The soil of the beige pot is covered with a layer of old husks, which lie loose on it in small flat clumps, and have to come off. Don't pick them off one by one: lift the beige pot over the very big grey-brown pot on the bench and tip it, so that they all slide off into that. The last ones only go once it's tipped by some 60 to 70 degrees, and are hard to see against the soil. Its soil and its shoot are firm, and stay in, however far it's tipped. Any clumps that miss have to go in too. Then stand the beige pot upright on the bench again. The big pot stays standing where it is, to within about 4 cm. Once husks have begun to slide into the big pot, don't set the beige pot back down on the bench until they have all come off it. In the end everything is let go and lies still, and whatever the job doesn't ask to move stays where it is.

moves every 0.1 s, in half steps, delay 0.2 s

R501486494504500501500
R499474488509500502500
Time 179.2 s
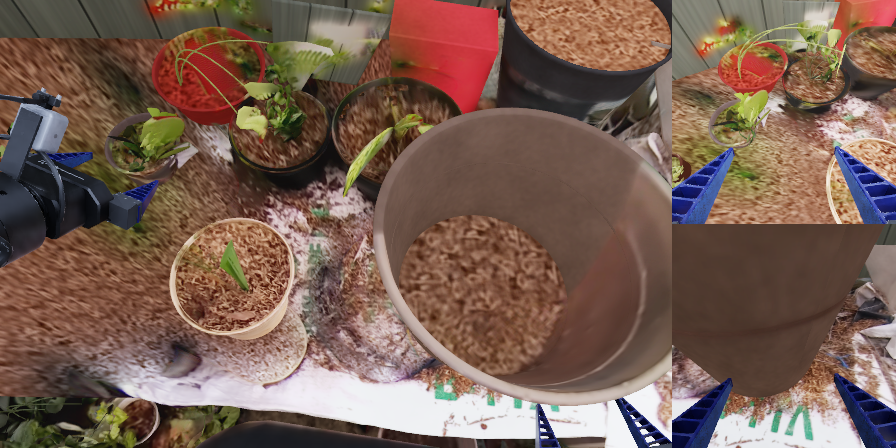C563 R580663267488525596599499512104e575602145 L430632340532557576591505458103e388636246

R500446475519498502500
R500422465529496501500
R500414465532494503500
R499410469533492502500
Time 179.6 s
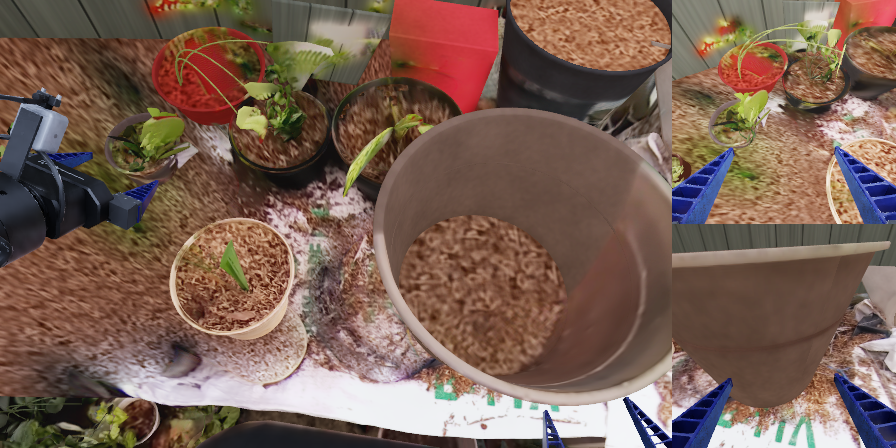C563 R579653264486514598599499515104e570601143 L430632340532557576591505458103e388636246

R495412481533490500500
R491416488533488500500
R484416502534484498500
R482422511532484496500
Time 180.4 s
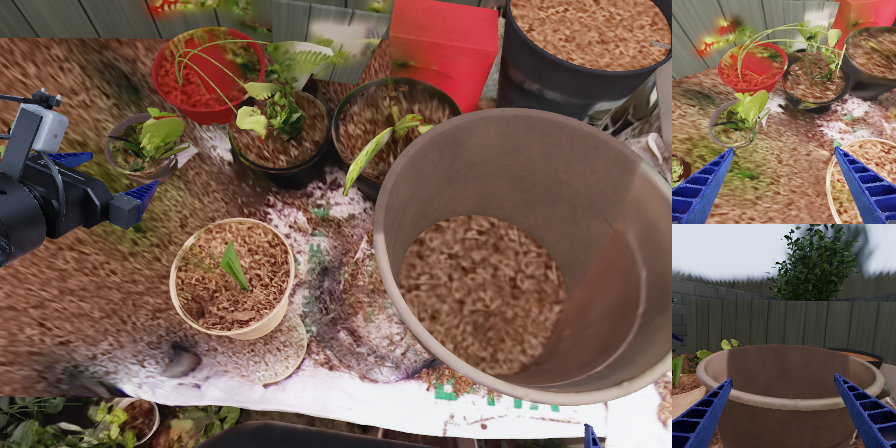C563 R573617262465468588594487532104e569608144 L430632340532557576591505458103e388636246

R467432561528476489500
R464430566528476487500
R463428570526476488500
R464426572523478486500
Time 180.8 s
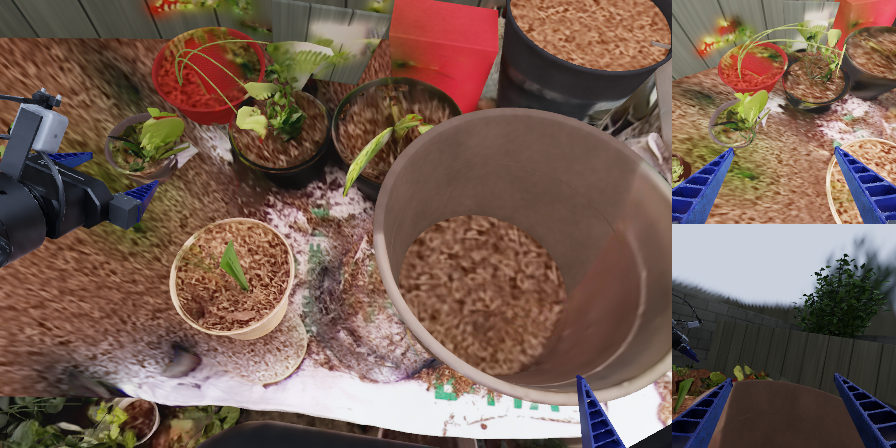C563 R565603273448455572585473544104e584618156 L430632340532557576591505458103e388636246

R462424573523478486500
R462424573521480487500
R464424572517482484500
R463422570514482482500
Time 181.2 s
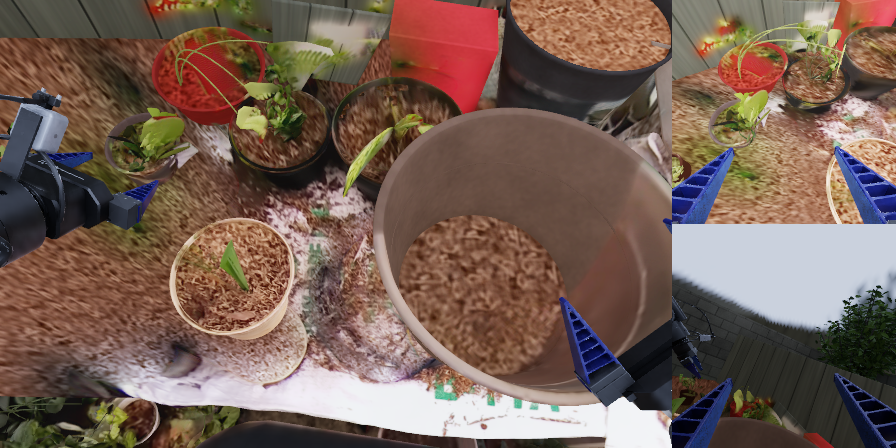C563 R557587288433450554574456551104e601623179 L430632340532557576591505458103e388636246

R463426567510486483500
R464430562506488482500
R475450541503492487500
R486470526502496491500
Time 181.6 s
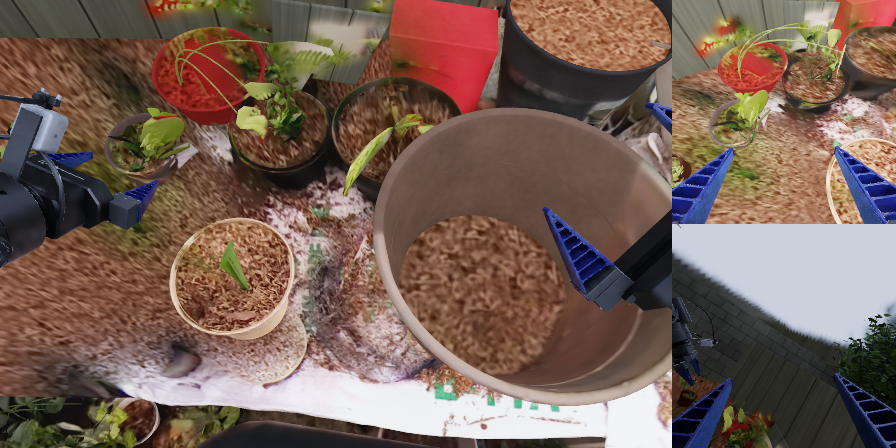C563 R549572302421455541561443555104e611616203 L430632340532557576591505458103e388636246

R493490514
R497496505
hold
hold
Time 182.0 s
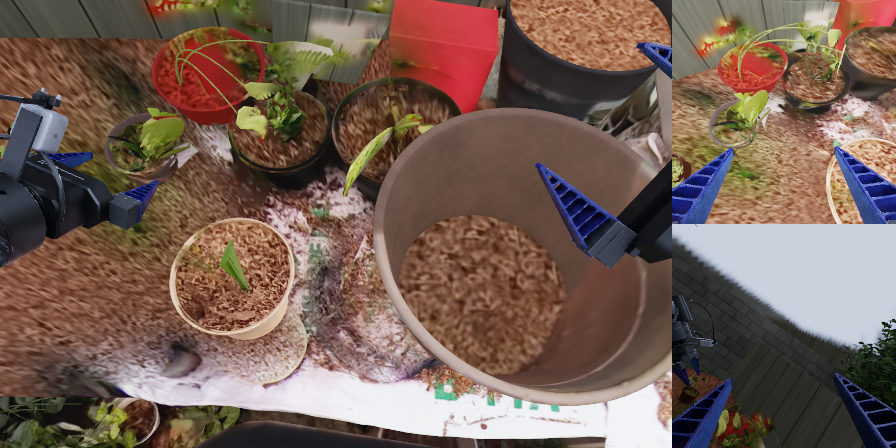C563 R546566307417459538556439556104e613610212 L430632340532557576591505458103e388636246

hold
R498504500e501498498
R494506499498498499500e500500500
R485510497496494499500e499502504
R476512493494492499500e498504509
R468518493491490498500e497506511
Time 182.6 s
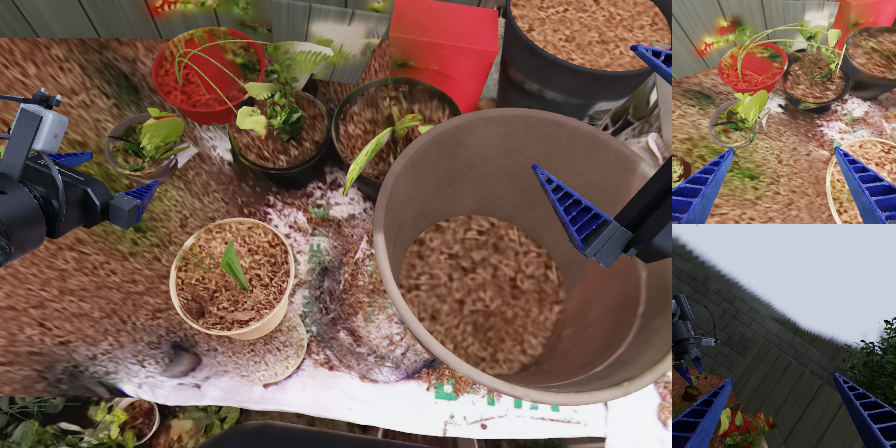C563 R545567307417460538555439557104e613610212 L430632340532557576591505458103e388636246

R459522491489486497500e495508515
R453526491487484497500e494508520
R447528486486482495500e495508522
R440534483484480494500e494508526
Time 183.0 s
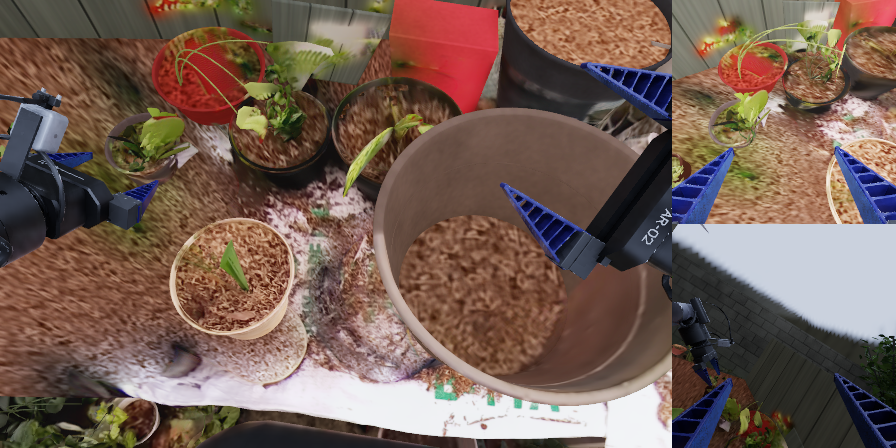C563 R538571306413464534549443566104e612611215 L430632340532557576591505458103e388636246

R436536482482478494500e492508529
R431540478480478493500e491508531
R426544475479476489500e490508533
R423548471478476487500e489506538
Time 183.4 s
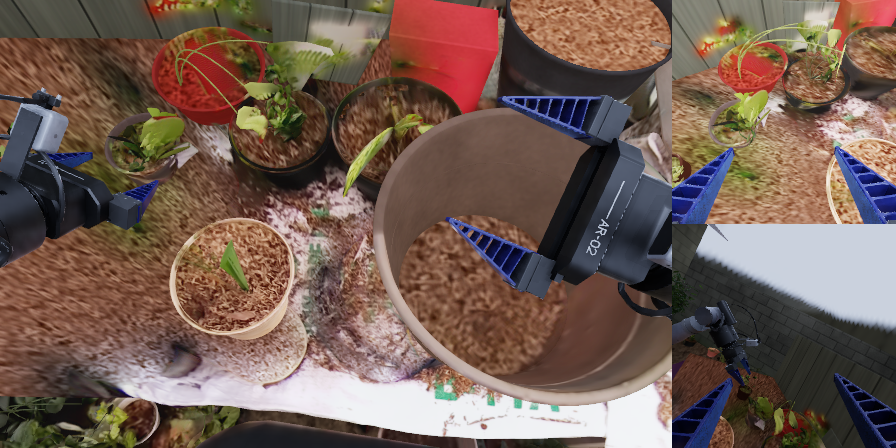C563 R526579303407473525536451580104e611612220 L430632340532557576591505458103e388636246

R423550469478476485500e487504538
R421554463477476483500e485504541
R423558461477476481500e484502543
R424562457476478477500e482500545
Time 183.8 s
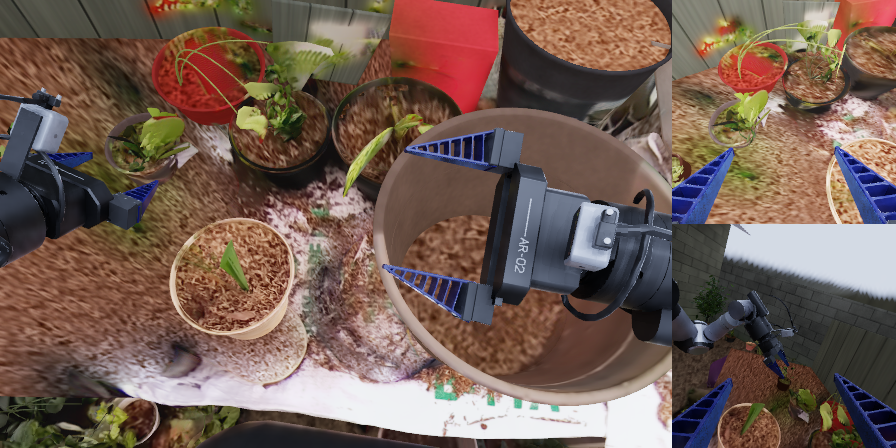C563 R510590298402487513517464592104e609613228 L430632340532557576591505458103e388636246

R426564456477480475500e480496546
R429566453479480472500e479492548
R433570454478482470500e477490549
R439572453480486468500e475488549
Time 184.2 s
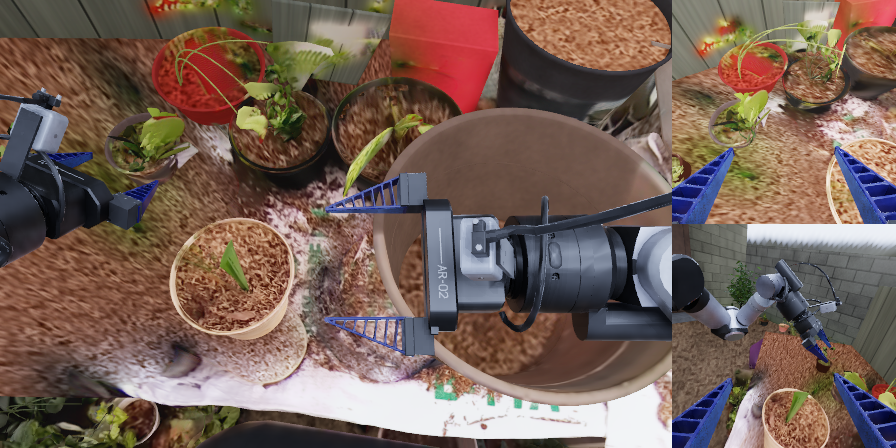C563 R495604290400506500498480598104e605613237 L430632340532557576591505458103e388636246

R448574453481488465500e474486547
R454576455485490463500e470482548
R462576460487494462500e469478549
R469576464489496462500e468476547
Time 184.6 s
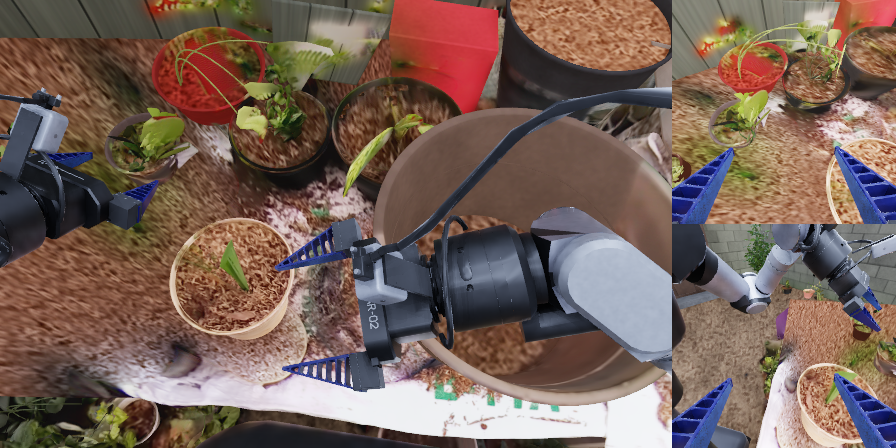C563 R483621281405530489488498599104e600610247 L430632340532557576591505458103e388636246

R476576469493498461500e466472545
R484572475497502462500e465470541
R489570482499504463500e466468539
R495568489504508464500e464466538
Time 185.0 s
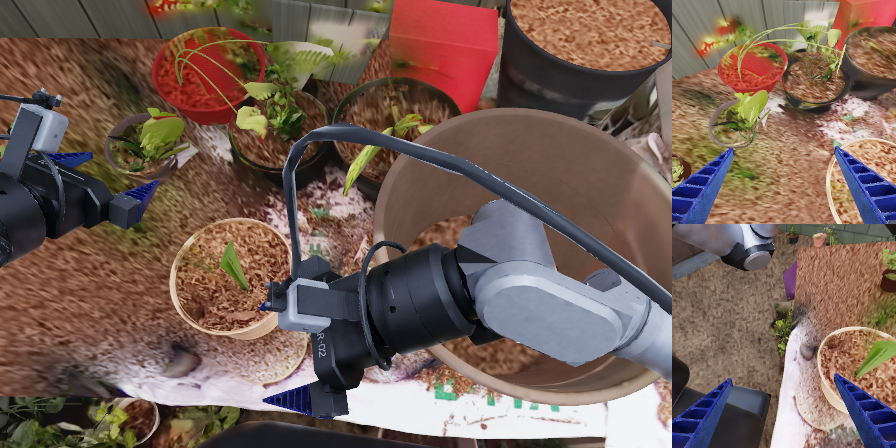C563 R478637276417555486489509599104e593604256 L430632340532557576591505458103e388636246

R503562497506510466500e463464534
R506556501509510467500e462462532
R509552510511512469500e460460530
R512544514514514472500e461460526
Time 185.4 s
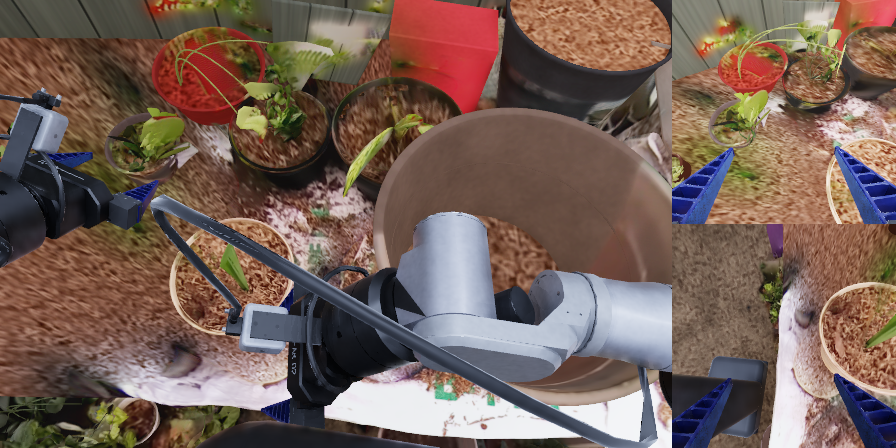C563 R478651276434575494501508600104e586597264 L430632340532557576591505458103e388636246

R515536521517514475500e464460521
R516530523518514479500e465460517
R517524527520514481500e464460515
R515518527521512485500e464462513
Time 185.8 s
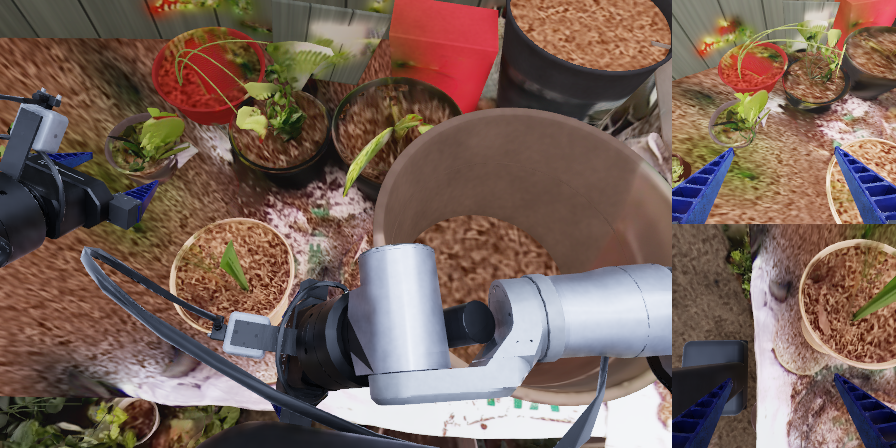C563 R481660281449586510514496599104e578589269 L430632340532557576591505458103e388636246

R513512530520512487500e465462510
R513508530520512489500e467464508
R512502532521512493500e468464506
R511500528519510495500e470466503
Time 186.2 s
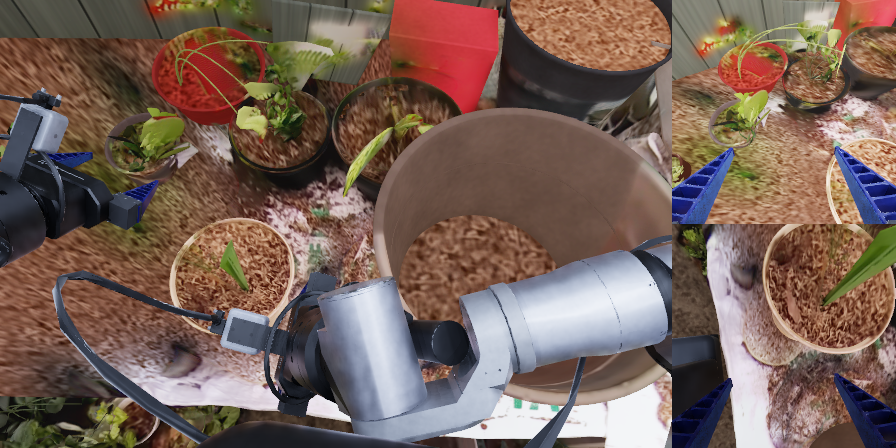C563 R484663288460587529524480595104e571581271 L430632340532557576591505458103e388636246

R511496528519508495500e471468501
R510494524518508496500e471472501
R508492523516506498500e475474500
R505492519514504499500e477476499
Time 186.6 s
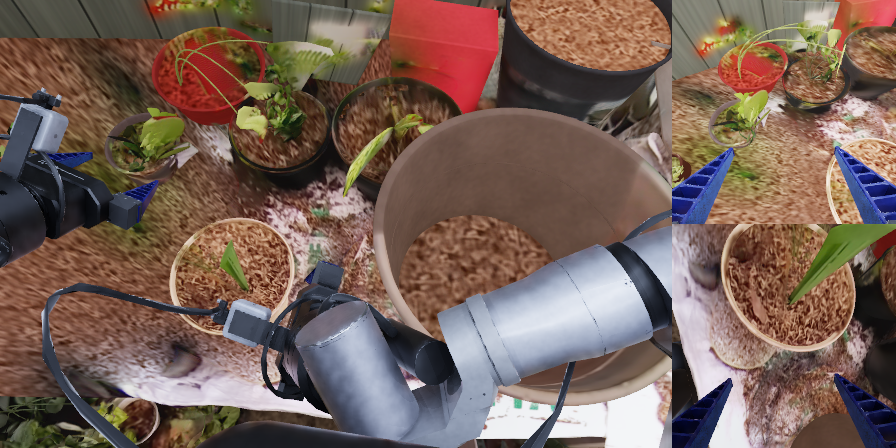C563 R486662296466583545532466588104e565574272 L430632340532557576591505458103e388636246

R504492516512504499500e479480499
R501492514513504501500e481482498
R503494512511502502500e485484497
R504496507506500499500e489488498
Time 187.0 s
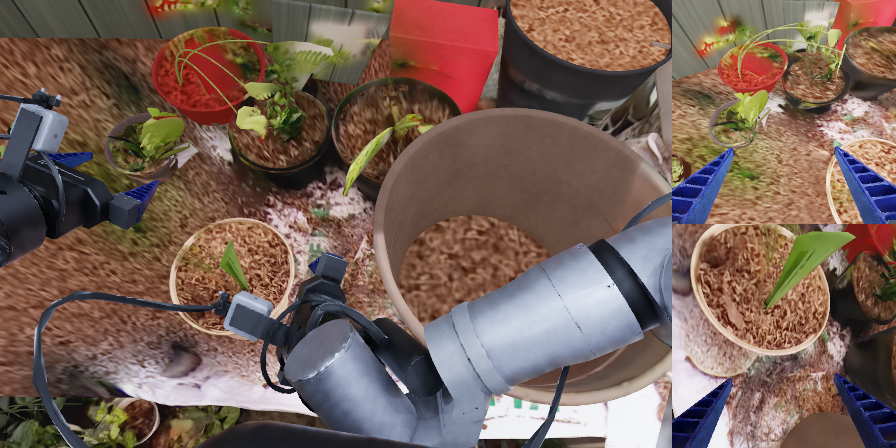C563 R487660300468577555536457583104e561569271 L430632340532557576591505458103e388636246

R501496504504500499500e491492498
R499498502e494496499
Re496500501
hold
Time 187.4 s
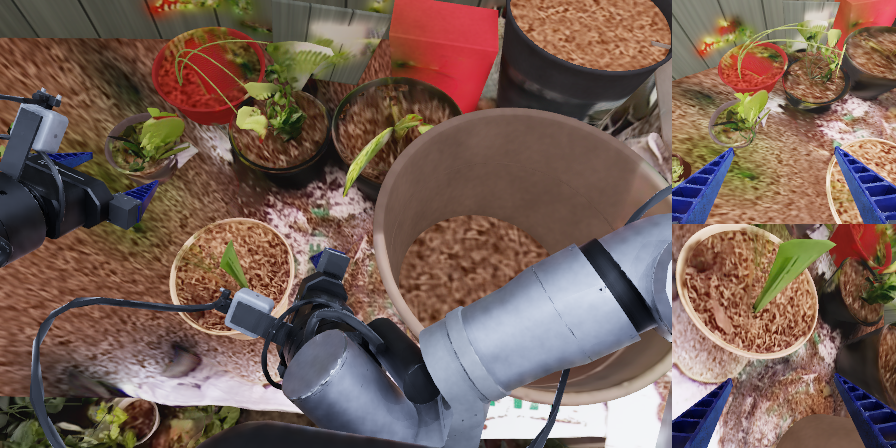C563 R487659303468574559537453580104e559567271 L430632340532557576591505458103e388636246

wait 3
R498506500 L498504499497500497500
R498510500 L493508498494502493500
R497518503499500502500e515546513 L486514495487502487500
R493524506e520562516 L482520494483502481500
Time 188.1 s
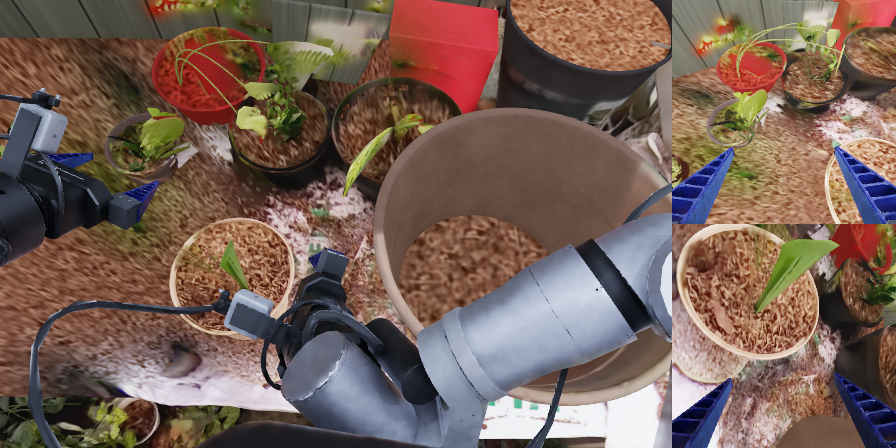C563 R487659302468574559536453580104e558568271 L430632340534557575590503457103e388636246

R493526506 L478520495481500482500
R491526506499500502500 L478522495479498480500
R491526506e514554507 L478520495481498482500
R493528504499500502500e516564506 L480520494481496482500e484484494
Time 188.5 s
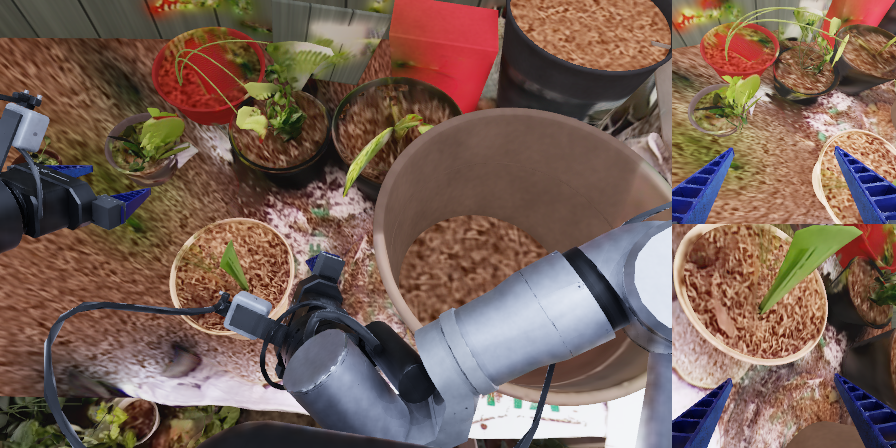C563 R485664303467574558537454581104e560577273 L427636338542561567589485457103e387635246

R488526503 L480520494479494482500e482480494
R489526507 L478526495477494483500
R489526507499500502500e506552501 L480526494477492483500
R491526506e512560499 L483522496478490485500
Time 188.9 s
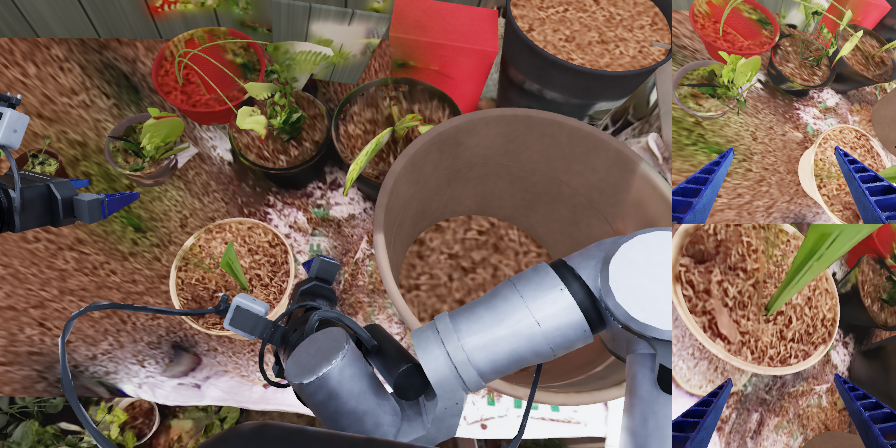C563 R483669304465574557537454581104e561587275 L423641337549564559587468463103e385633246

R489526507 L483520496476490485500e484478502
R488524509 L483520496476490485500e482474500
R488524511 L480526494476486485500
R491524513e501538496 L482526494476486485500
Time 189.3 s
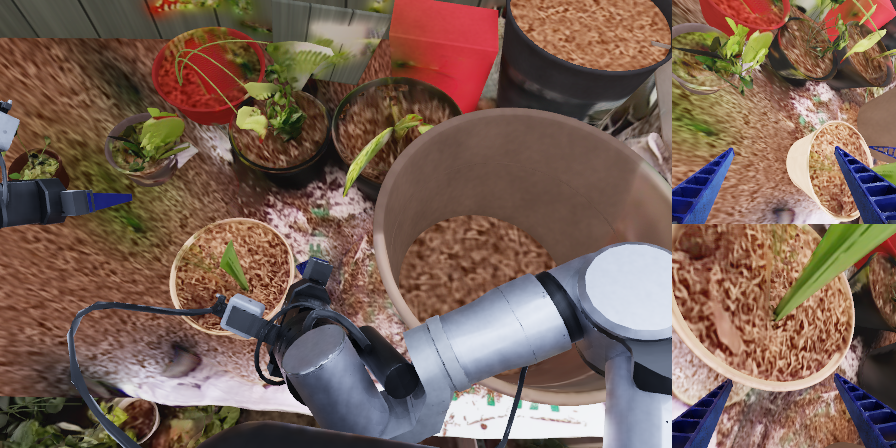C563 R481674306464574557537455581104e561595275 L419645336553567551584452475103e384630247

R482514511498498500500e499538496 L485524495477488489500
R473504508 L487518497479488491500e487480499
R467496510499498504500 L489516497481488490500e486480495
R467494510 L483522496482486492500
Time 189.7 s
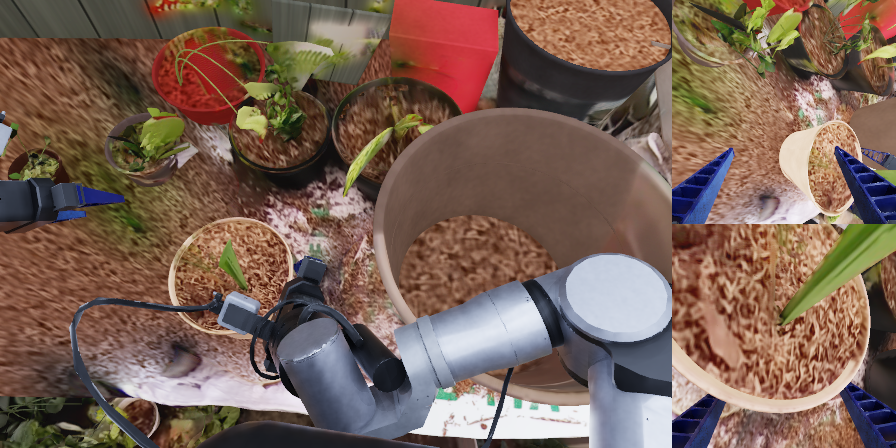C563 R478679308465575556536456582104e560601275 L416650335555570545581441493103e382628247

R467494510499498504500 L487522497484486492500
R467494508499496506500 L487520497484486492500
R469494507499496506500e492512500 L487520497481486490500
R467494508499496506500 L487520497481486490500e492484500
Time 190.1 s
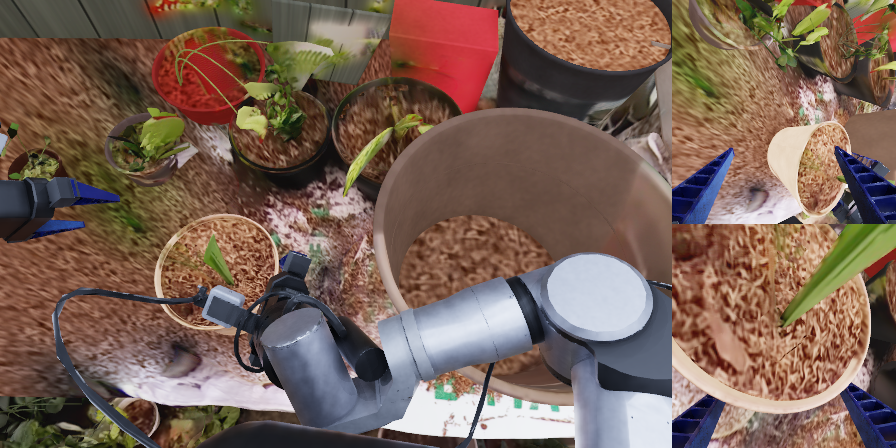C563 R473679309463575555536457583104e556602275 L413654334556572541576436509103e381625247

R465496506498494507500 L487520497484486492500e489484497
R466496506495494505500 L485524495484486494500
R466496506496494507500 L485524495484484492500
R465496506496494507500 L485522497481484490500
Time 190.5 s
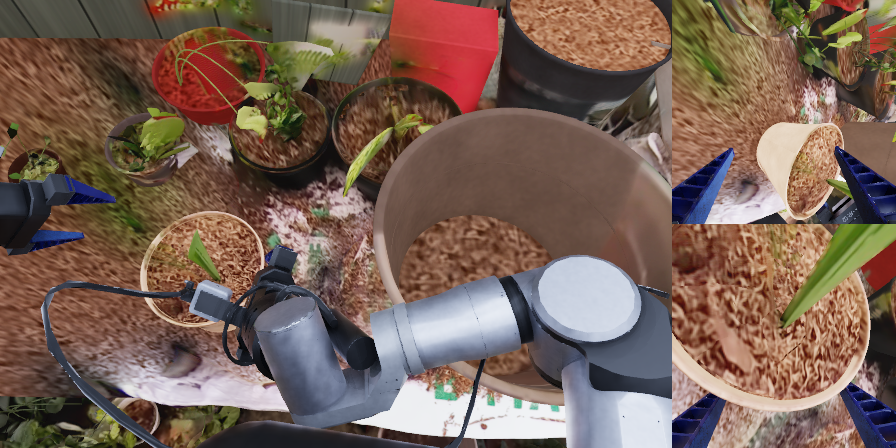C563 R467678311459574553535460585104e555603275 L410659333557573538570433525103e380623248

R468498506496494507500 L487524497481484490500
R466498506496494507500 L485522497483484490500
R466498504496494507500 L485522497484484492500
R466496504496492509500 L487524497483484490500e496492501
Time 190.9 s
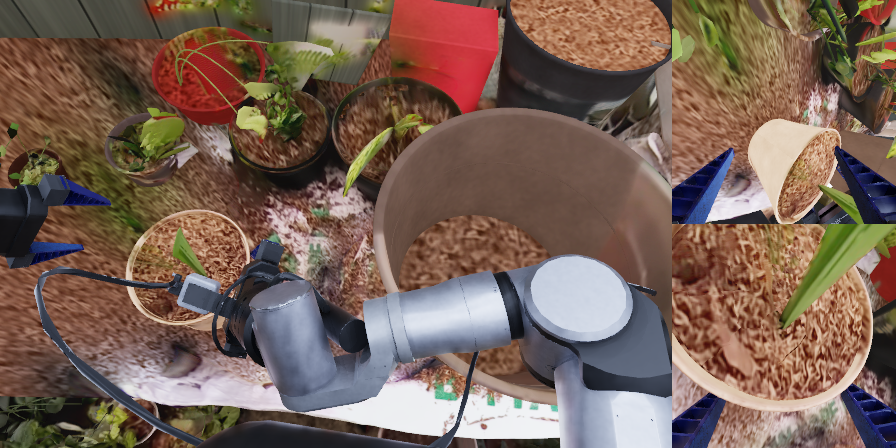C563 R461679312453574548533464587104e553603275 L407664332557574535562433541103e380623248

R466496504494492510500 L486524495483484490500e496492501
R468498504494494508500 L482526494482482492500
R466498504496494507500 L484524494484484492500
R466496504496494507500 L486522493484484492500
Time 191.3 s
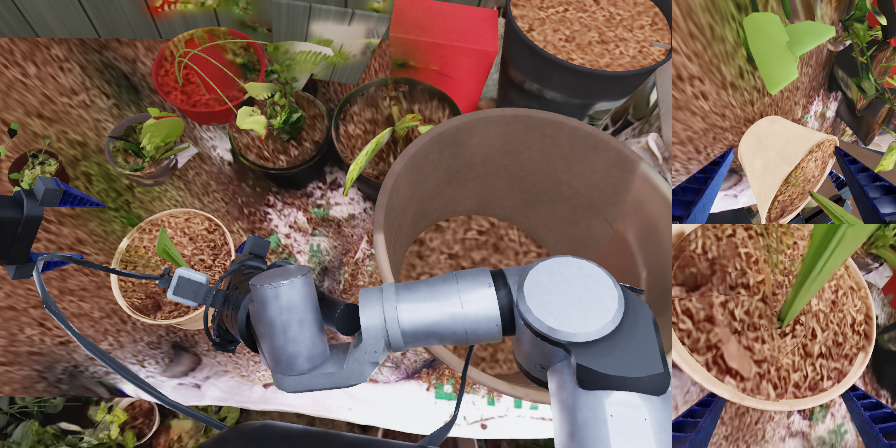C563 R455679313447573543530469590104e551604275 L404668332558574533551435557103e380622249

R466496504494494510500 L488524493481484490500
R466496506494494510500 L488524493483484490500
R468496506494494508500 L488522493483484490500
R468496504496494507500 L487522491482484492500
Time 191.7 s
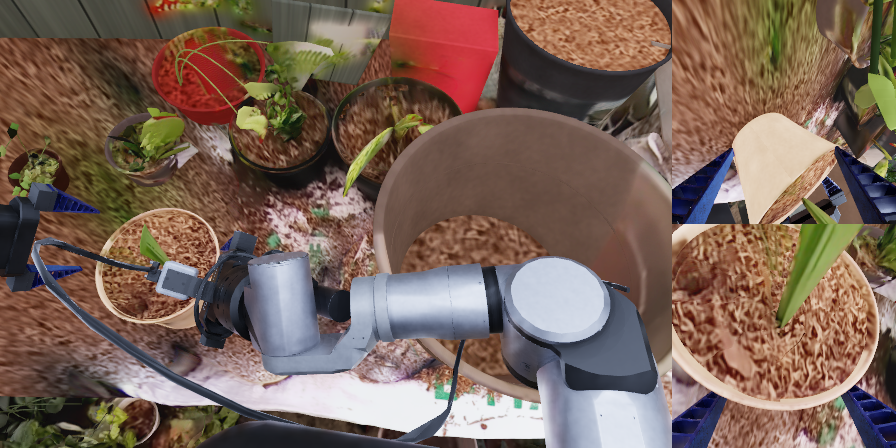C563 R449679314442572538527474593104e548604275 L401673330559575531539440570103e380623250

R466496504496494507500 L489522490482484492500
R466498504496494507500 L489522488481484490500
R466498506496496507500 L489520488481484490500
R468498504496496507500 L491518488481486490500e498488509
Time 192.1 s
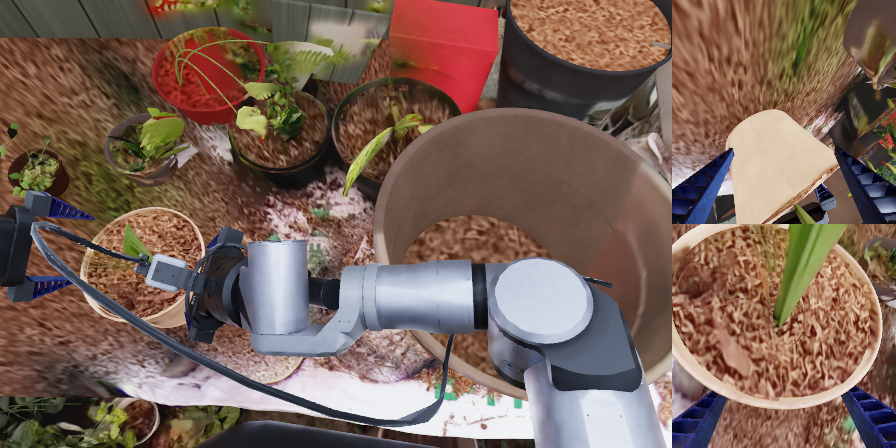C563 R443679315437571532524479595104e545605275 L398678328560575528526448581103e381623251

R468496506496496507500 L490518486481486490500e498488509
R468496504495496505500 L484522483480484494500
R476496504 L493514487486490495500
R482496502499498504500 L496506493491494496500
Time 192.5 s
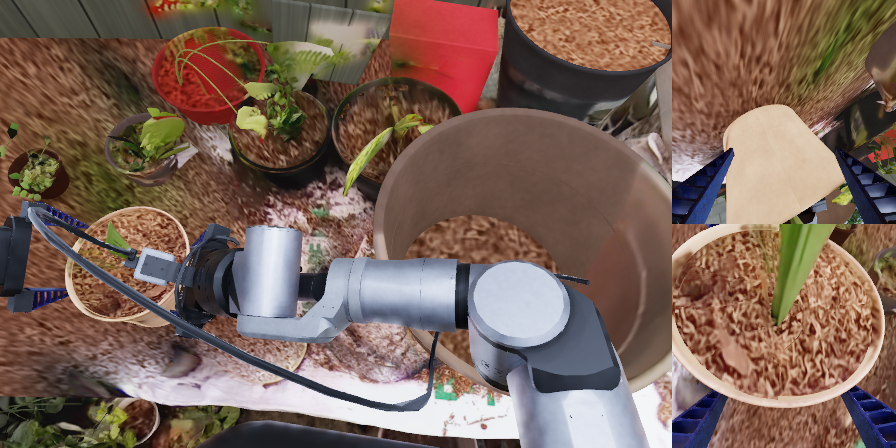C563 R437680315434570527522483596104e541606275 L396682324562574525513459590103e381621253

R486496501 L499504496493496498500
R488496501e490492500 L499502496
R484496502
R478496503499498502500
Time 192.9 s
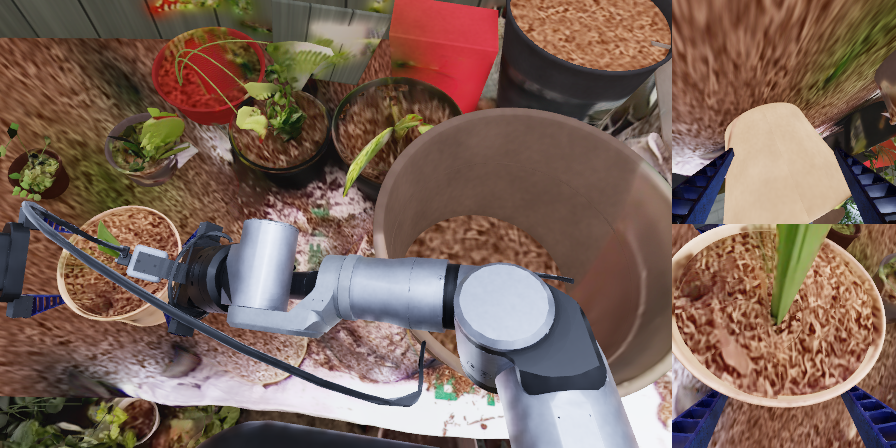C563 R434680316432569526521484597104e538606275 L395684323563574523508464593103e382621254

R476496502 L500500498500498498500
R476494504499500504500
R478494503
R480496503 Le496490501
